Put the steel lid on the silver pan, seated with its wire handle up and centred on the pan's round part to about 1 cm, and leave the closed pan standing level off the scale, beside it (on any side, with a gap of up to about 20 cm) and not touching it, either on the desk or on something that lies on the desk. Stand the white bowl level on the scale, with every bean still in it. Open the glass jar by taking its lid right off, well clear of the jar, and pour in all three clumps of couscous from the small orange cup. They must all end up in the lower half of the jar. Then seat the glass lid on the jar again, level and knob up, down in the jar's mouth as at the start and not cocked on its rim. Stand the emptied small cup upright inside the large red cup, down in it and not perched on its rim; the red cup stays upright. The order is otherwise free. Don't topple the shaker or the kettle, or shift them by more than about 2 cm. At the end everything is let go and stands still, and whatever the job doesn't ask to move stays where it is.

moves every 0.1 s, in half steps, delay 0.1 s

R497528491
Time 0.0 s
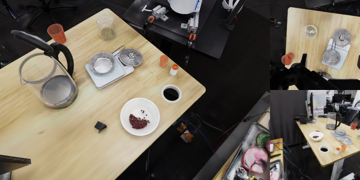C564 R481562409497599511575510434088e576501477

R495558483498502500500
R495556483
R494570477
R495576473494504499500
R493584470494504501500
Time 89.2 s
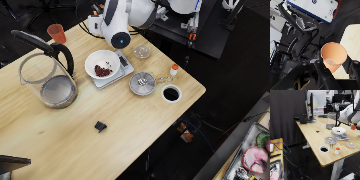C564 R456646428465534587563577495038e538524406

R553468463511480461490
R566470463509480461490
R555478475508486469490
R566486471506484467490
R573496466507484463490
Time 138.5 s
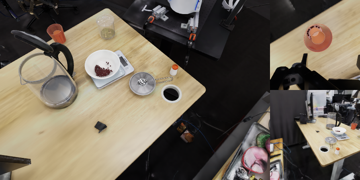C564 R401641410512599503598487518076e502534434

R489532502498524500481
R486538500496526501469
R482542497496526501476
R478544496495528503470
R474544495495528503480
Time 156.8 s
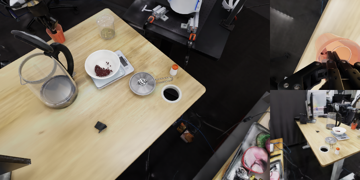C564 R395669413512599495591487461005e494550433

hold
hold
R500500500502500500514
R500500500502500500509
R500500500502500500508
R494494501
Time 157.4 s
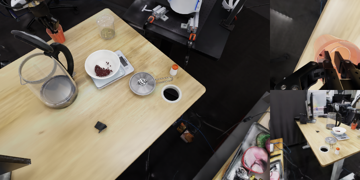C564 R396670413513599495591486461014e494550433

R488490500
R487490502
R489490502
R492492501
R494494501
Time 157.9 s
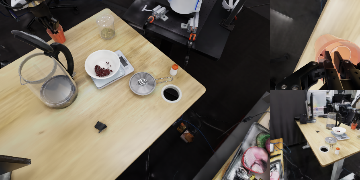C564 R396669413512599495591487461013e494550433

R496498499
hold
R500498502
R500496502
R500492502
R502490502
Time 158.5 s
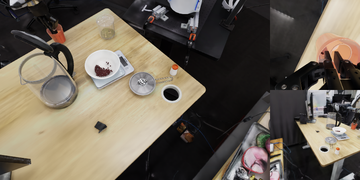C564 R395668413511599495591488461013e494549433

R504478503
R506466501
R508452501
R512444502
R518436501501500496512
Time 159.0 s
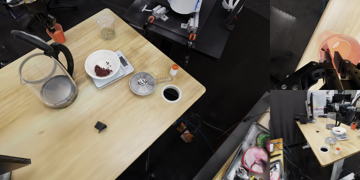C564 R393663412510599495591489461013e495547433

R522432502501500496512
R528436501499500494527
R535442500499500494517
R536450500501500494534
R538454501501500494525
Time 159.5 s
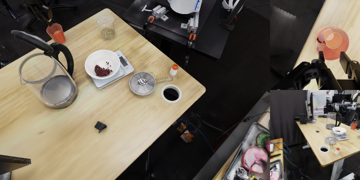C564 R394651411509599495591489461044e498541434

R539454499501500494532
R539454499501500494523
R536456500501500496526
R534460502501500496517
R532474504501500496510
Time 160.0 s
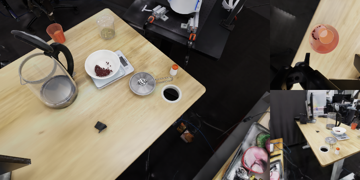C564 R396643410509599495591490461088e501536434

R530486505
R526496505
R523500506501500494500
R521502506
R521500506
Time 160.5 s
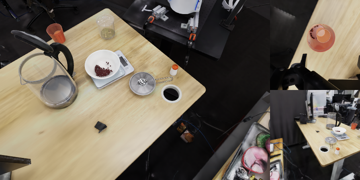C564 R397641410510599495591489460089e502534434

R518498503
R512496502
R508496501
hold
hold
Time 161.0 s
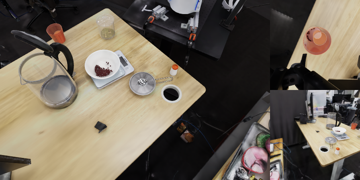C564 R400641411512599496591488460089e503533434

hold
hold
hold
R496502499
R496502499
R496502499
R496502499
R496502499
R496502499
R496502499
R496502499
R496502499
R496502499
R496502499
R496502499
R496502499
R496502499
R496502499
R496502499
R496502499
R496500499
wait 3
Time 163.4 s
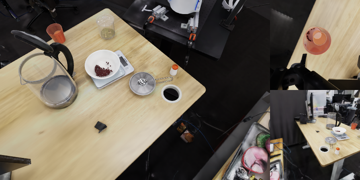C564 R400641411512599496591488460089e503533434

done
